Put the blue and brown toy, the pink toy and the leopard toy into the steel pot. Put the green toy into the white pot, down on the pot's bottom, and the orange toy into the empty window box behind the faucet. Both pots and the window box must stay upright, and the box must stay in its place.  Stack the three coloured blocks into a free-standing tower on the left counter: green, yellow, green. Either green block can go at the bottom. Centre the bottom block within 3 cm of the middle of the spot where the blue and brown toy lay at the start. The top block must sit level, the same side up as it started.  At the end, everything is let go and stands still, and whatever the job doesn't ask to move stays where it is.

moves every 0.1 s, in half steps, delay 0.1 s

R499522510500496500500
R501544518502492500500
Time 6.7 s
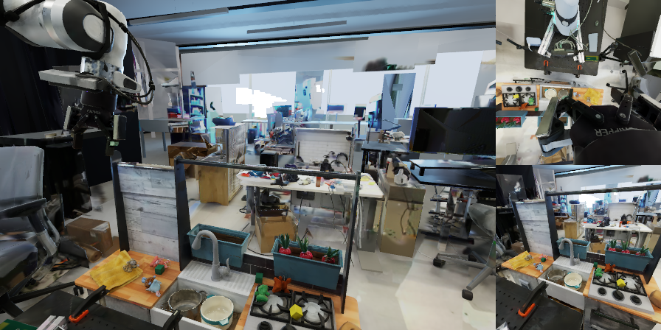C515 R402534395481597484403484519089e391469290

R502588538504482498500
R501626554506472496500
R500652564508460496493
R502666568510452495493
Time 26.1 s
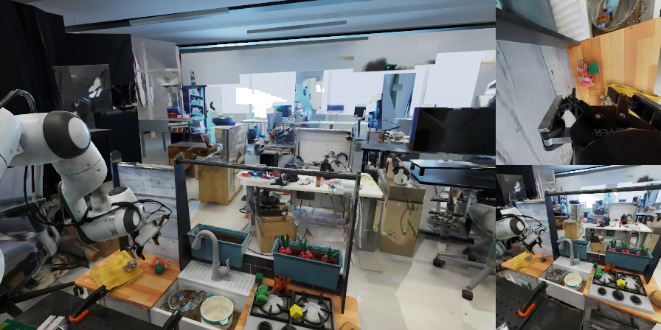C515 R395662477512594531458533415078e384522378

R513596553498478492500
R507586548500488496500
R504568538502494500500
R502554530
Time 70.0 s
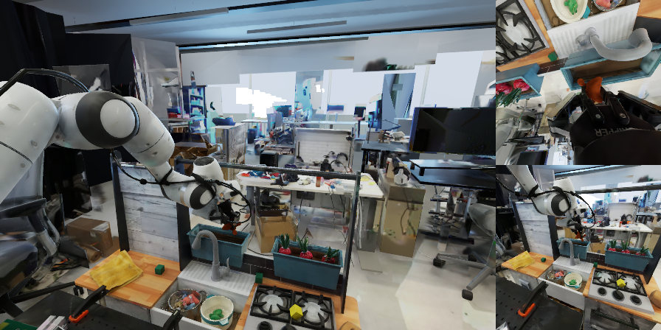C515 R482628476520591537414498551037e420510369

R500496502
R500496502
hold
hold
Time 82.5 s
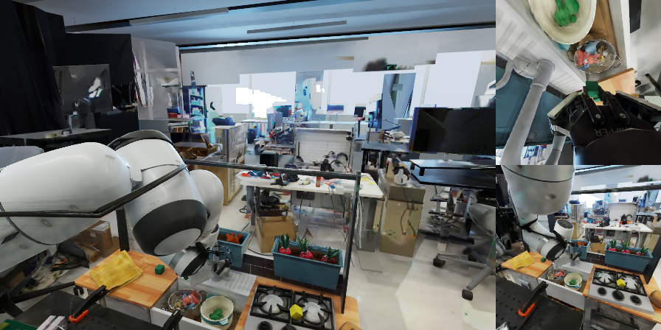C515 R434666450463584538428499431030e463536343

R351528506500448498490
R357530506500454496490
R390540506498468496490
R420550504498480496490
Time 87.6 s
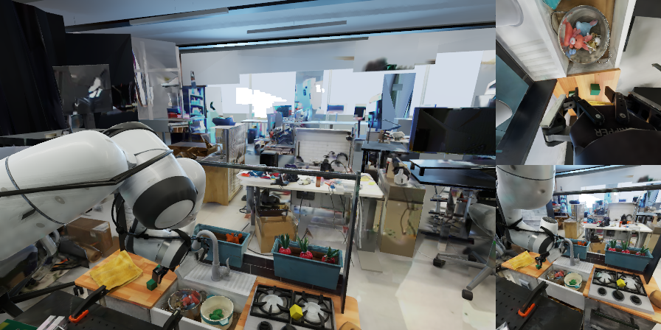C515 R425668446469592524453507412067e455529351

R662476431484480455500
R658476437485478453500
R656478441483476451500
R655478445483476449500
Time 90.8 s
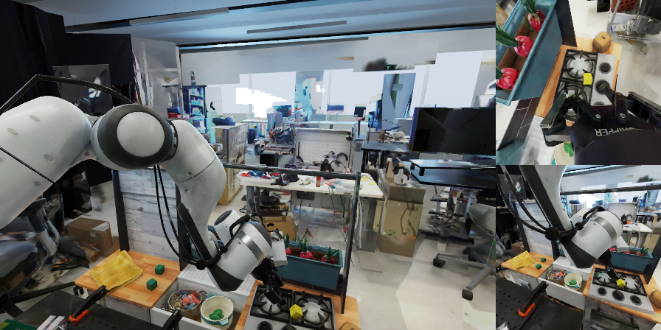C515 R531655412554584507498510400067e445518358

R496496496
R496496496
R496496496
R496496496
R496496496
R496496496
R496496496
R496498496
R496498498
hold
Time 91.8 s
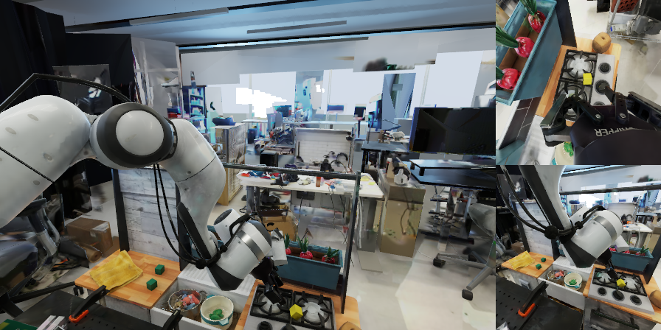C515 R530655411554584507498510400067e444517357

hold
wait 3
R516526503
R534550504496500502500
R554572509
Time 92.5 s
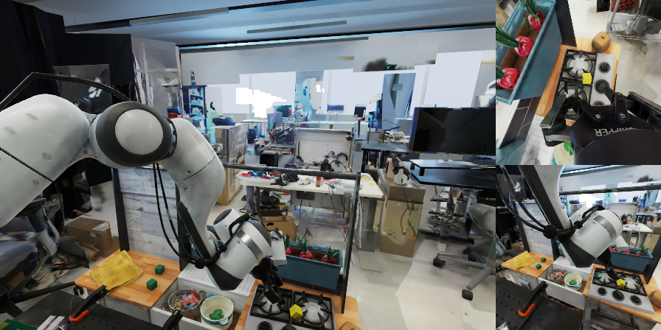C515 R530655411553584507498510400067e445518357

R571592514
R571592518
R563588518
R551574519
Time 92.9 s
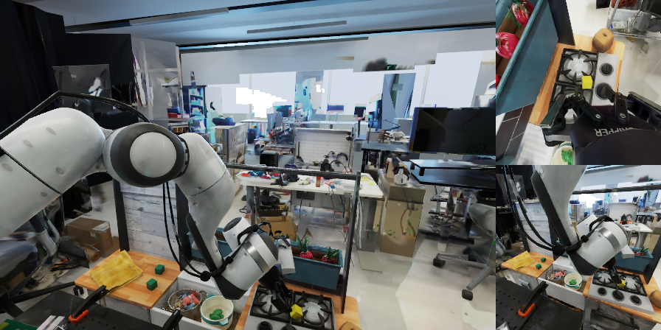C515 R536663411552585506497509400067e450526356

R543560518
R531548516
R522540509
R516532507
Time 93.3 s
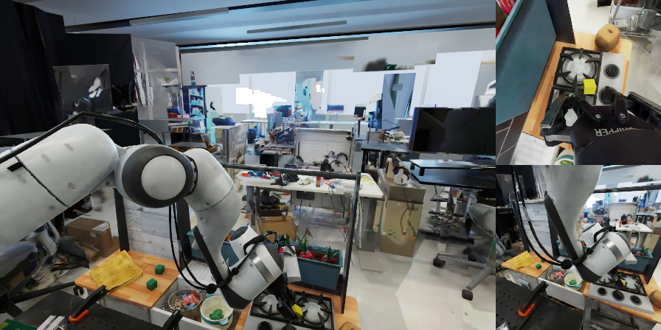C515 R540670412552585507498509400067e453534355

R514524505
R514520505
R514518505
R514518503
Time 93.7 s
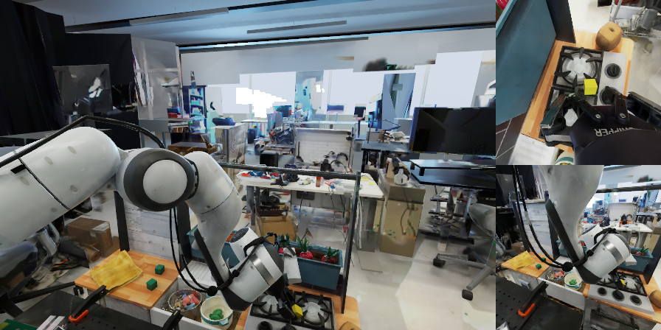C515 R540671412552585507498509400067e454535356

R514518503
R512518503498500498460
R508514502498498498460
R506508502498498498460
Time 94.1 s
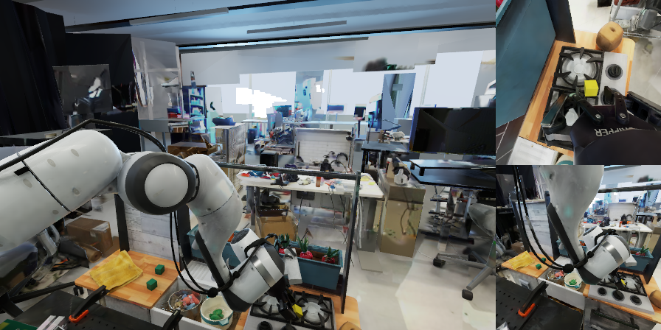C515 R541672412552585506498509400059e454537356

R504502500498500498460
R504496498498500498460
R502494498500500500465
R500494498500500500470
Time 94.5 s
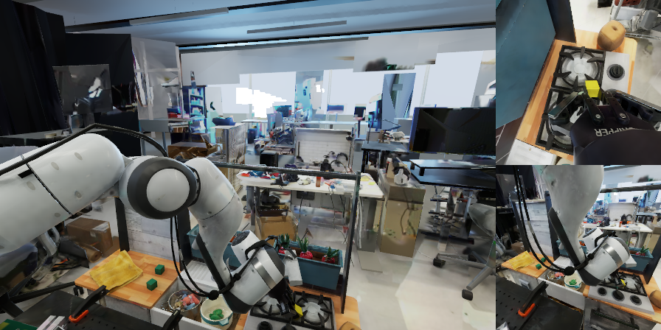C515 R542674413553585506498508400029e454539356

R500494498500500500470
R500494498500500500470
R500494498
R500494498
R500494498
R500494498
R500496498
R498496498
R498496498
R498496498
R498496498
R498496498
R498496498
R498496498
R496498498
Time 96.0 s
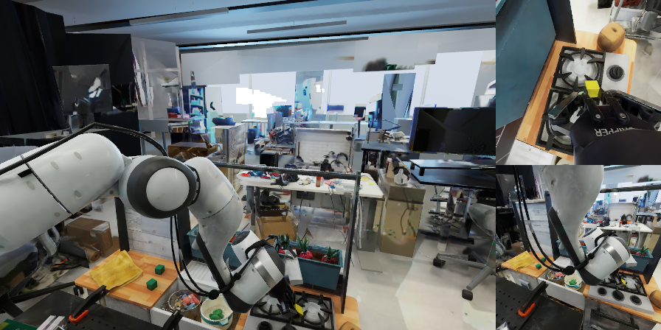C515 R543673413553584506499508400029e454538356

R494502500
R492504500
R492504500
R492504500
R492504500
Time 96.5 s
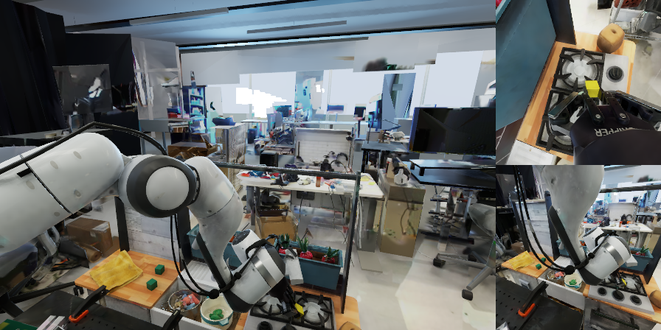C515 R543673412553584506498508400029e454538356

R494502502
R496500502
R498498504
R498498504
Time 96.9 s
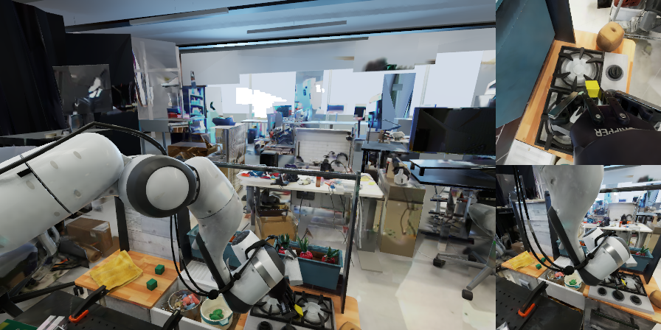C515 R542673412553585506499508400029e454537356

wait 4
R490482503
R480462507
R433452518
R390450528
R350456536
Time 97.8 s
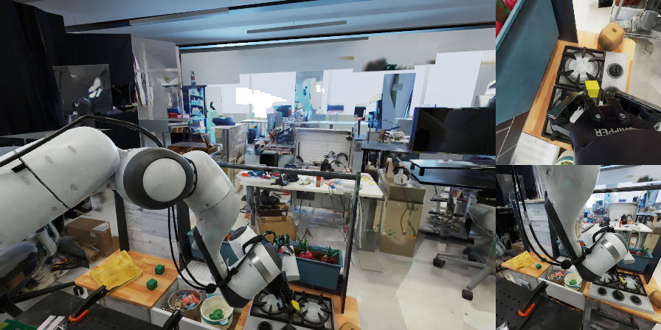C515 R538670415552585507499509400029e451534358

R328462536
R322468534498504502490
R326470528498508506490
R334472523499514516490
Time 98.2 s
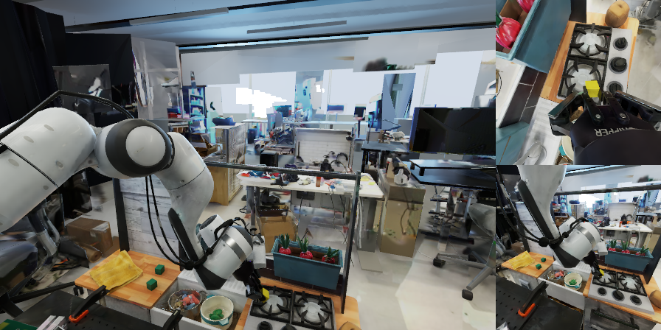C515 R511666424550586508499510400029e438523365

R339474521501520524490
R338476523504524534490
R340478525504524538490
R342482527504524544490
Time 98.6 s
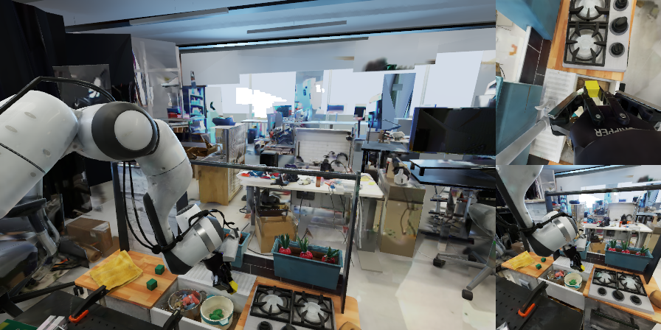C515 R479664431535593507486513402029e432514365

R344486527505524548490
R344488531505524550490
R344492533507526552490
R342496537507526552490
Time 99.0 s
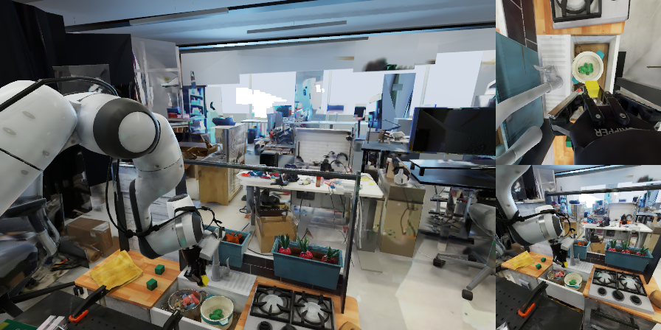C515 R456662436514599508471512405029e434511361

R341498541507526550490
R341506545507524548490
R341512551507522546490
R357514552508520540490
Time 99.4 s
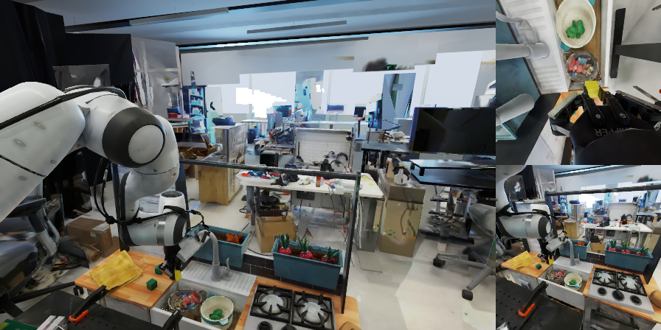C515 R429661441490599511457506410029e438511359

R373516553508520535490
R411514547509516525490
R442512543507514518490
R468508536505512512490
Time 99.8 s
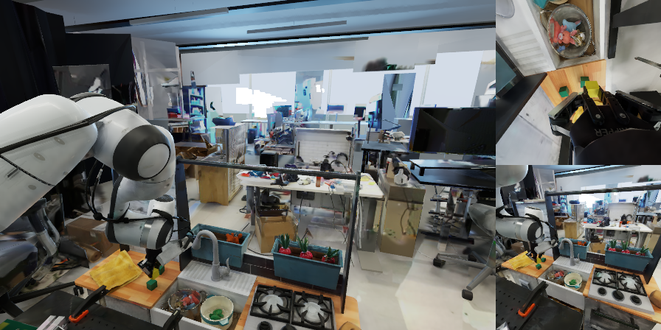C515 R406662445474595515451500413029e439516361

R482506535506510508490
R496504534504510504490
R504504532504508502490
R508504531504508502490
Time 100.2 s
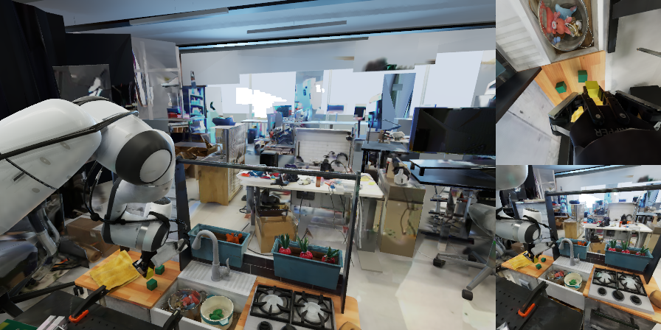C515 R403662446472595516450499414029e440518362

R508504529504508502490
R508506529504506502490
R508506529504506502490
R509506525502506502490
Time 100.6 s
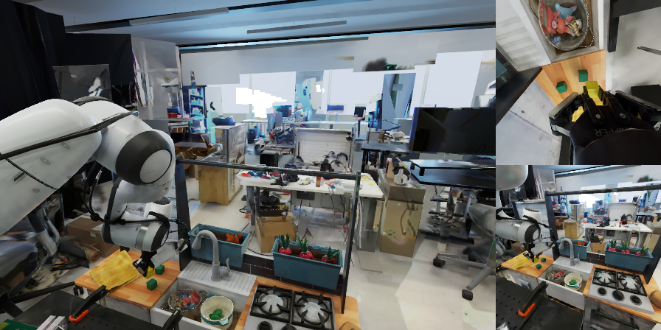C515 R403662447472594517448500414029e440518362

R507506520
R503504512
R502502506
hold
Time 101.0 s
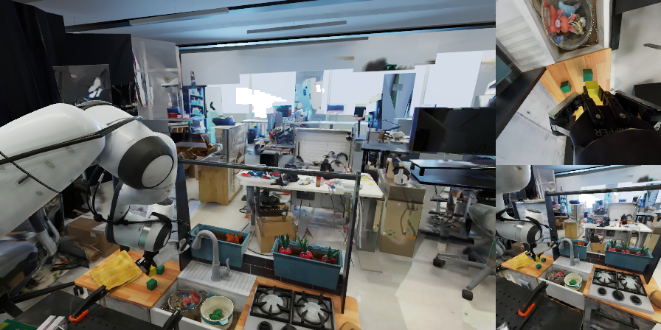C515 R404663450471594518447500416029e440520363

R500498496
R500498494
R500498494
R500498494
R500498494
R500498494
R500498494
R500498494
R500498494
R500498494
R500498494
R502496496
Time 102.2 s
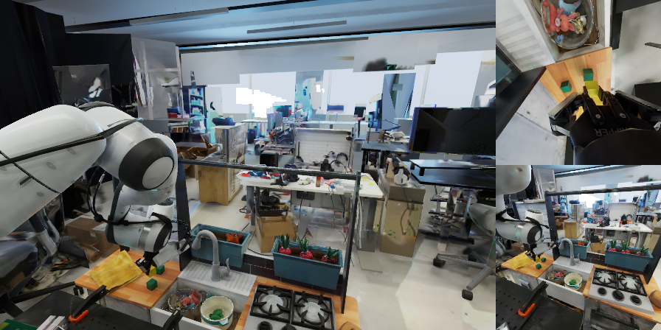C515 R404663450471594518446500416029e440521363

R502496496
R502496498
R502496498
R502496498
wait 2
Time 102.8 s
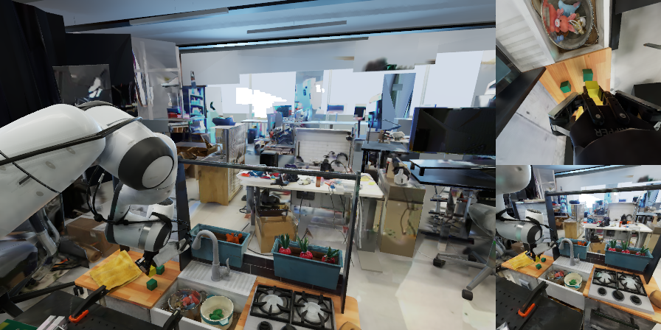C515 R404663450471594518447500415029e440520363

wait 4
R498512502
R496522504
R494532504
R492544508
R494548508
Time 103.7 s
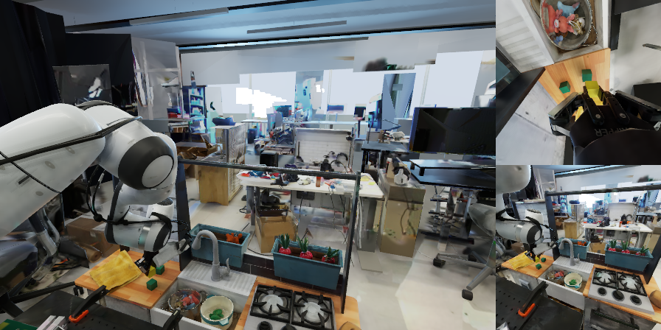C515 R404664449471594517447499415029e440520363

R495548514
R499540518
R501534522506500498490
R503528522506500498490
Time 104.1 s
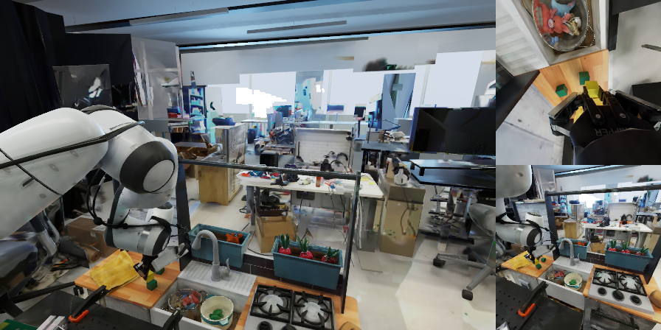C515 R402667448470594516447497415029e440523363

R503526522506500498490
R503526522506500498490
R503526522506500498490
R503528522506498498490
R503528520506498498490
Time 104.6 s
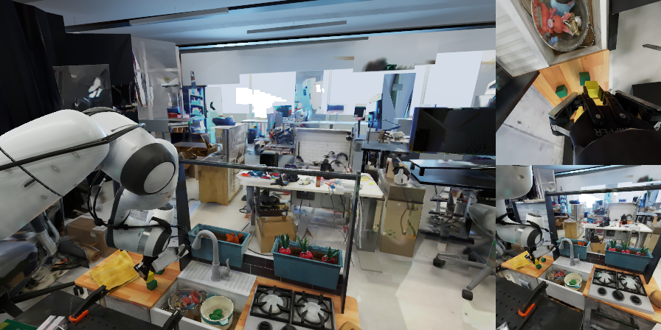C515 R403668448470594516446497416029e440523364

R503530520506498498490
R503530520506498496490
R503530520506498496490
R503530520506498496490
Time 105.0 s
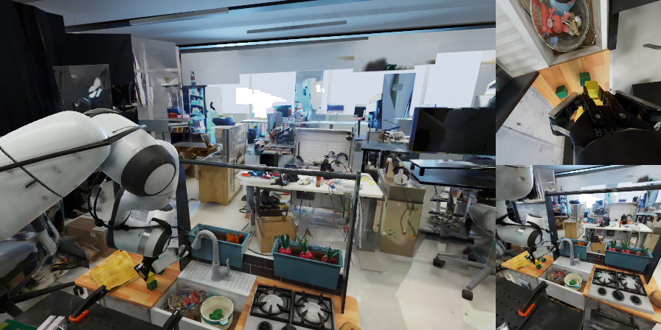C515 R403669448470594515446497416029e441524364

R501528520508498496490
R503526520508498498490
R503524520508498498490
R503524522508498498490
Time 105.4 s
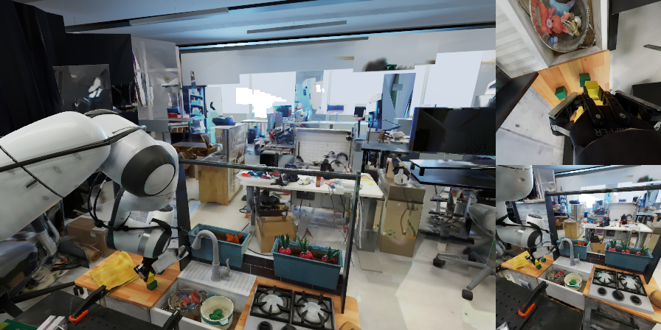C515 R402669448470594515446497416029e440525364

R503524522508498498490
R501522518506498498490
R499518512
R500510508
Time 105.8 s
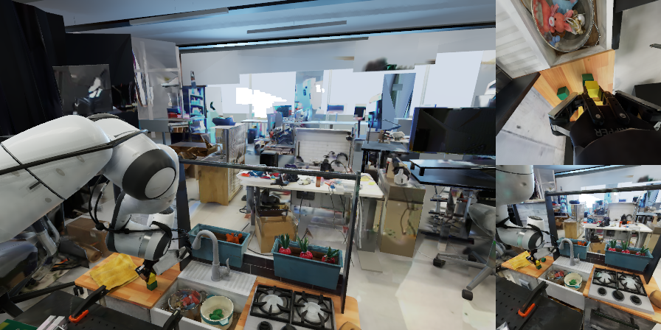C515 R403672450470594518446499416029e440527365

R502502504
hold
R502500496
R502500496
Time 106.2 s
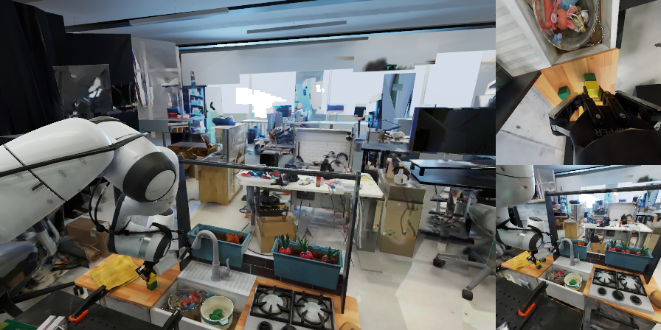C515 R403672451470594518447500415029e440528366

R502500496
R502500496
R502500496
R502500496
R502500496
R502500496
R502500496
R502500496
R502496496
R502492496
R502492496
R504490494
R506490494
R508490492
R508490492
R506490492
R504492492
R502494492
R502496494
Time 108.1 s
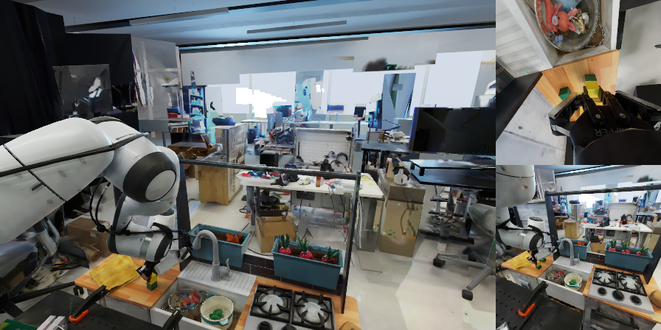C515 R404672451471594519447500415029e440528366

R500498494
R498498494
R498500494
R498500494
R498500494
R498500494
R498500494
R498500494
R498500494
R498500494
R498500494
R498500494498500500538
R498500494500500500538
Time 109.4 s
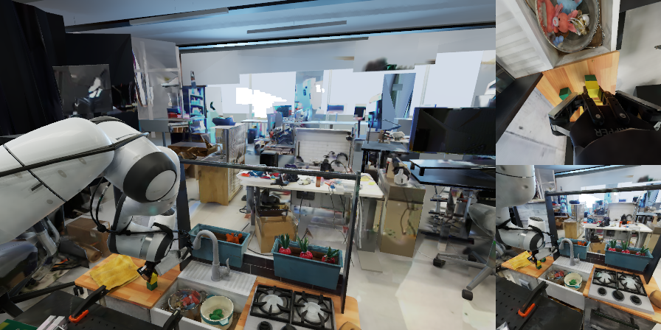C515 R404672451471594519447500415029e440528366

R498500496500500500538
R498496504502500500530
R499492510502500500521
R499492512504500500512
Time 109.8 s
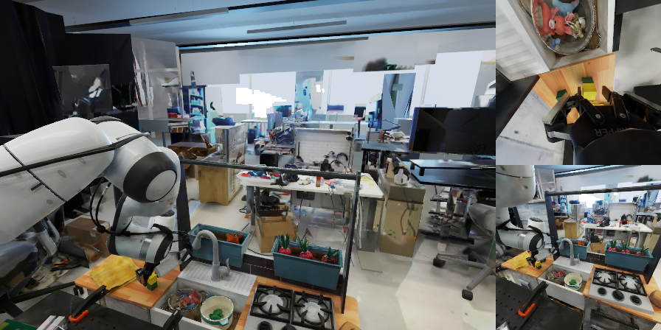C515 R404673449470594517447499415060e441528365

R499492512
R497492512
R497494510
R498496508
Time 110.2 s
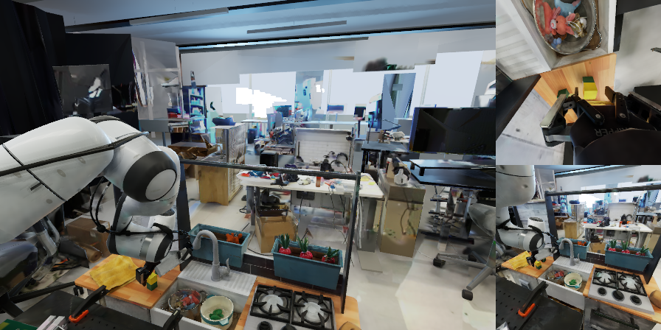C515 R404673449471594517447499415068e441527365

R498500506
R500500504
hold
hold
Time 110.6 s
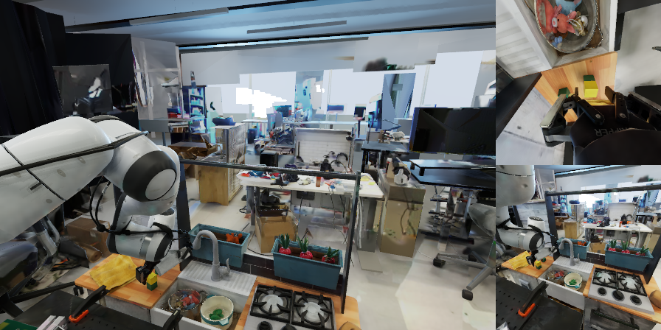C515 R404672450471594518447500415068e440527365

R500482502498522500500
R500462502496544498500
R498448502494568498500
R500438500490582495500
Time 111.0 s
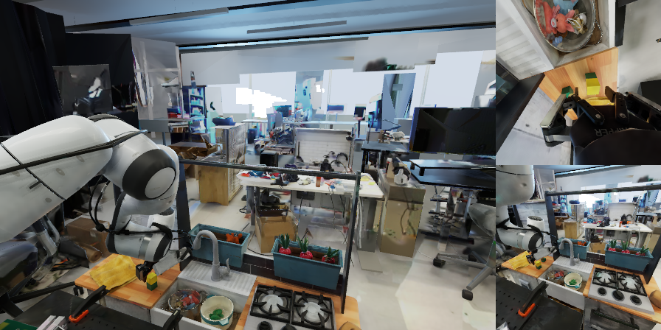C515 R404670452471593522438500422068e438525366

R498440508488590493500
R499446520488594493500
R500458532490596493500
R500470540492598494500
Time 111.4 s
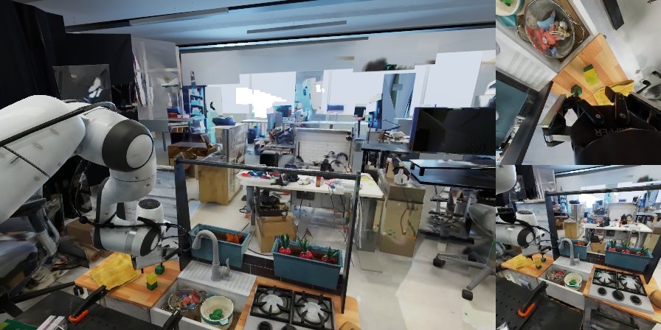C515 R403664455483595528411498455068e423516370

R499480546492596494500
R501486556494596494500
R499486556496578496500
R499488548494562498500
